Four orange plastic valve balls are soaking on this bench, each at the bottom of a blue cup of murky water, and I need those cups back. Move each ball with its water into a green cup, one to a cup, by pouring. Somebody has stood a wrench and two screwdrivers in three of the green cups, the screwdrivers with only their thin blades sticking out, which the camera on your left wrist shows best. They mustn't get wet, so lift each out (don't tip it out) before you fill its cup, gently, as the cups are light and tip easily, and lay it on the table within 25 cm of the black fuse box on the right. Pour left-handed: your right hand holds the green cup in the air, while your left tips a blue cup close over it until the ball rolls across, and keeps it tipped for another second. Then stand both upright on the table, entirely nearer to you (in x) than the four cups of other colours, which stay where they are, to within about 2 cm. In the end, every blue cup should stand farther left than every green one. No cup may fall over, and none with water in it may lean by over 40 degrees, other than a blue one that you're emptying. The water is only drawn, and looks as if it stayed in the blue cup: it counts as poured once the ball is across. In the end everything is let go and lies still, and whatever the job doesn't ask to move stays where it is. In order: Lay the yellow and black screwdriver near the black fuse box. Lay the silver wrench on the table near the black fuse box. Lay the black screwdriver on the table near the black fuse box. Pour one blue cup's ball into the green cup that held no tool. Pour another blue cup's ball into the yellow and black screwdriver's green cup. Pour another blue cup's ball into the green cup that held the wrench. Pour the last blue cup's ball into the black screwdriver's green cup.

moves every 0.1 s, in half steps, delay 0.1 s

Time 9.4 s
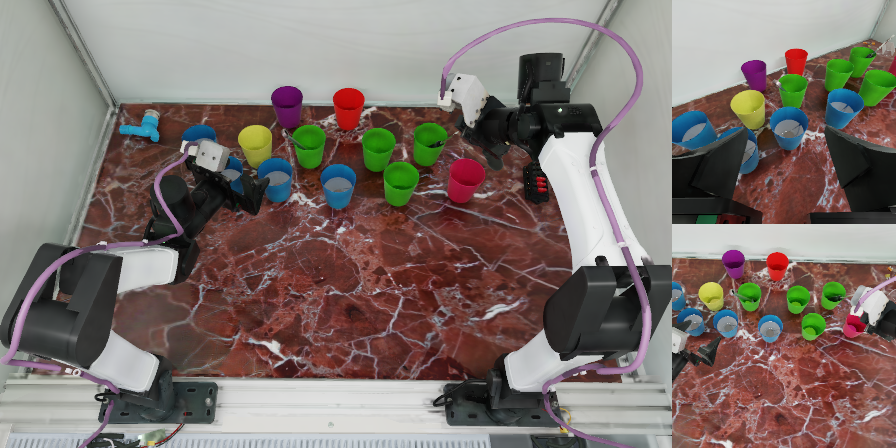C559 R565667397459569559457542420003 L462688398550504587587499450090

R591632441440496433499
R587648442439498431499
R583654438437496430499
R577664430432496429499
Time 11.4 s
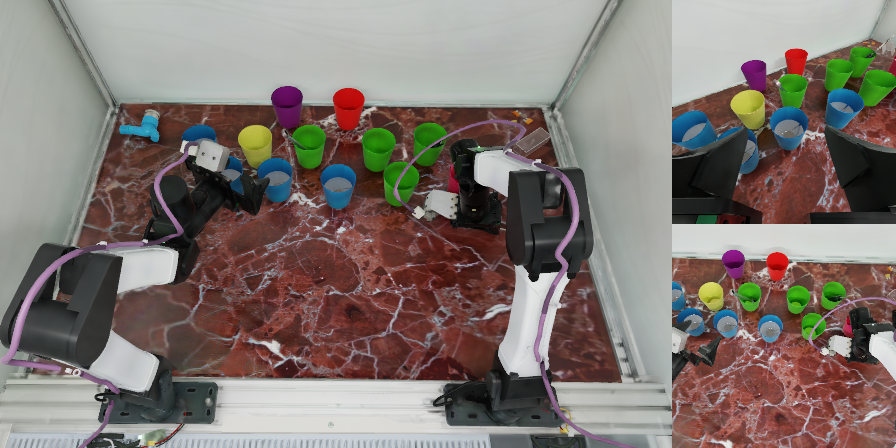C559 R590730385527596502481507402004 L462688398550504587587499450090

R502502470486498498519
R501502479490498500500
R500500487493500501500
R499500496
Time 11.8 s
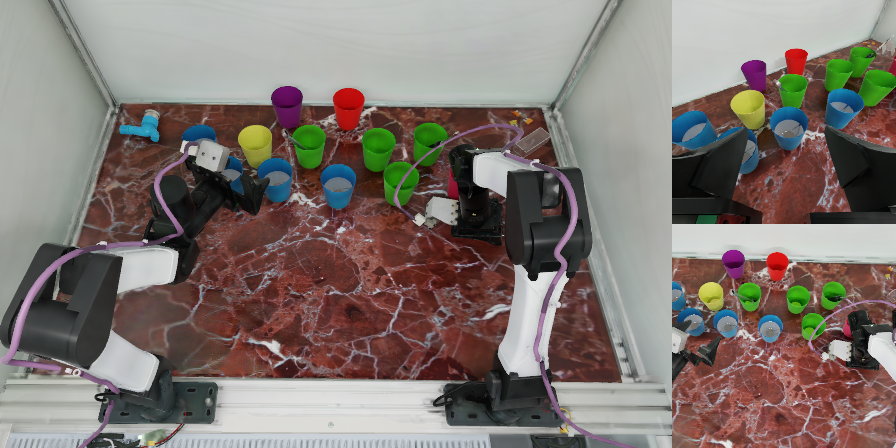C559 R591731382528596496482502402023 L462688398550504587587499450090

hold
R498500507
R499498508
R497498510
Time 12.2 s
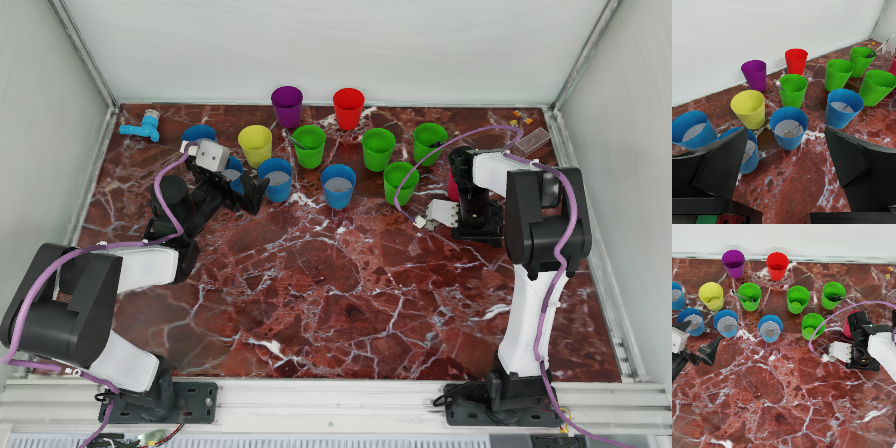C559 R591731380529596494482499402023 L462688398550504587587499450090

R497498510
R497496510
R497496510
R497496510
R498496507
R498498504
hold
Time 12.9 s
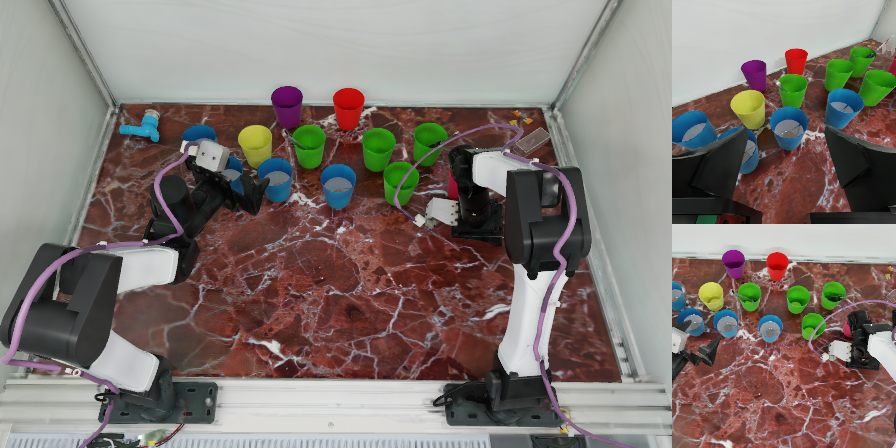C559 R591731381529596495482500402023 L462688398550504587587499450090

hold
R497482502507500502500
R496462501514498502500
R488434504522498503500
R481408505531500507500
R452392510535504513507
R427394511536508520507
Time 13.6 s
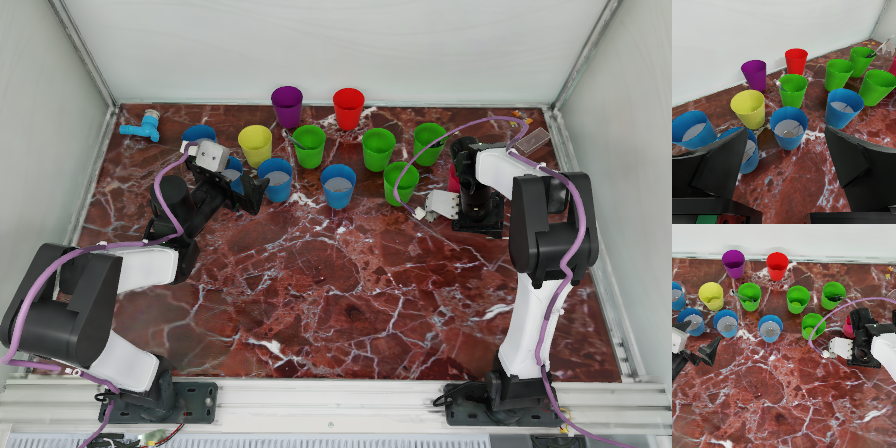C559 R589723383527596504483509402024 L462689398550505587587499450090

R396404520534512527509
R376402536537514534505
R366394549542518538508
R364390550544518540505
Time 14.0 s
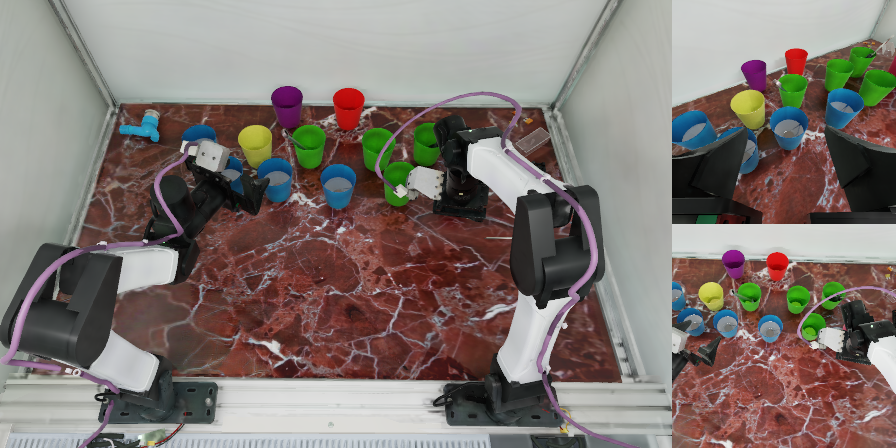C559 R574710388517597519480522405034 L462689398550505587587499450090

R358400555546520543508
R350414564547518544505
R342436570548518546508
R333452582551518549505
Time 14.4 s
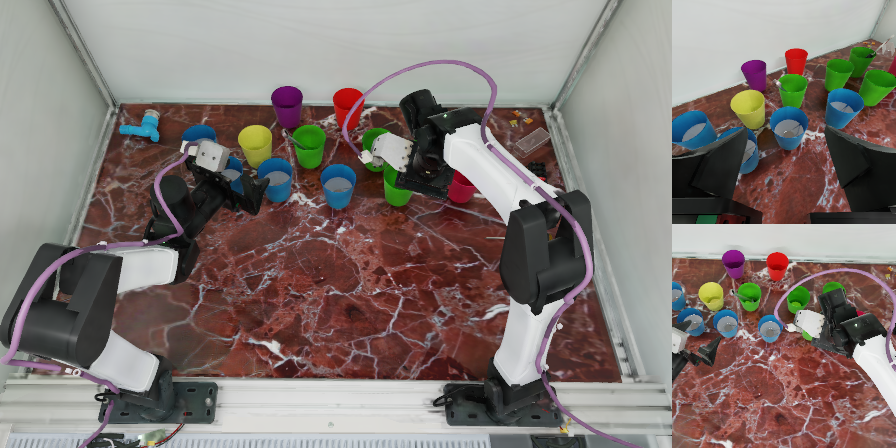C559 R552697395502593537471536411043 L462689398550505587587499450090

R330470587548518549508
R329482590547518547505
R331482592547518547500
R332472593551518549500
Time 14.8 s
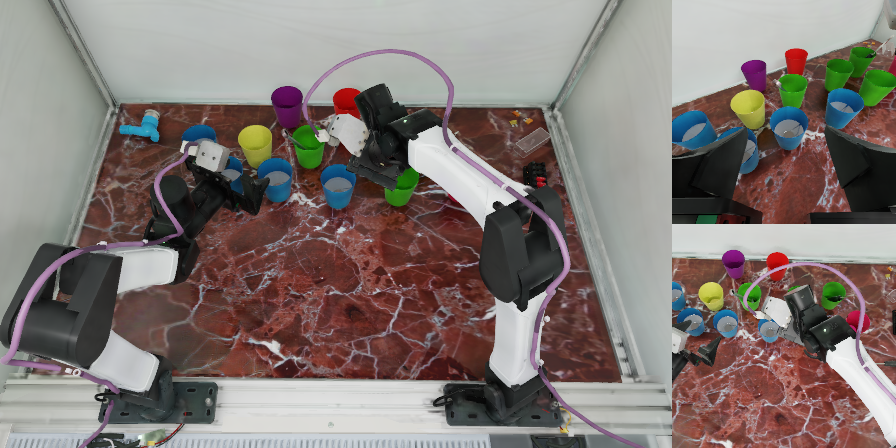C559 R527696404487584552460544419051 L462689398550505587587499450090

R334464596553520548500
R337460597555522548500
R337462594554520547500
R342468587551520546500
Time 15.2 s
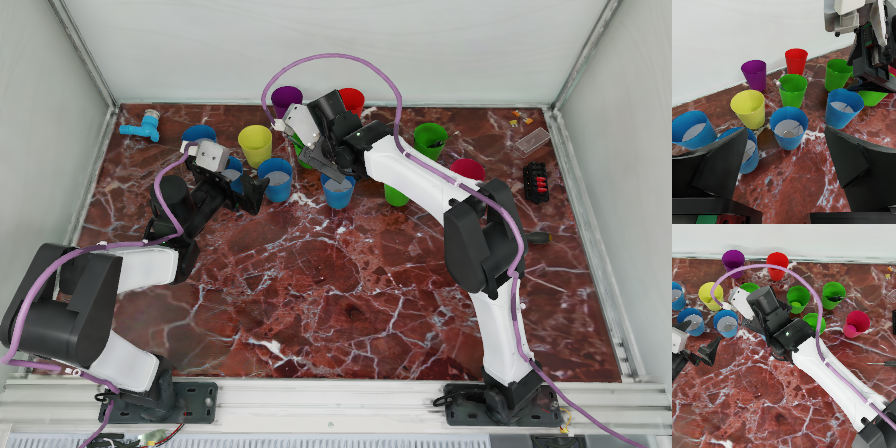C559 R502698414476571567449549429051 L462689398550505587587499450090

R362472577545518541500
R380472568538516536500
R428464551529514528500
R464456538523514523500
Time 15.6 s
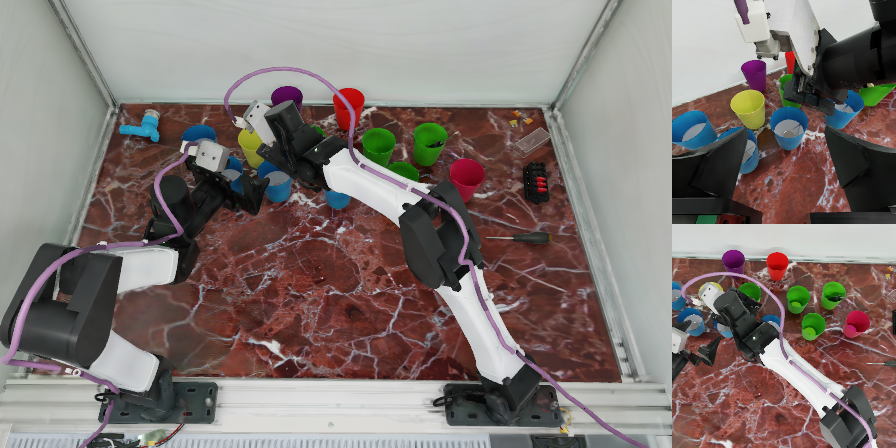C559 R481702422470557576441551438051 L462689398550505587587499450090

R491452527519512518500
R495450526518510516500
R494450525517508515500
R496454524517508515500
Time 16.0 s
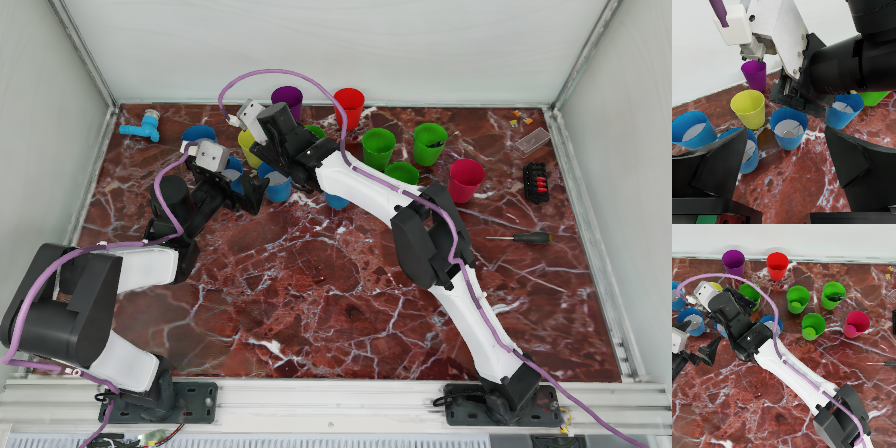C559 R478702423470555578438551440051 L462689398550505587587499450090

R496458521514508515500
R497464515511506511500
R499472511508504507500
R501480507505502503500
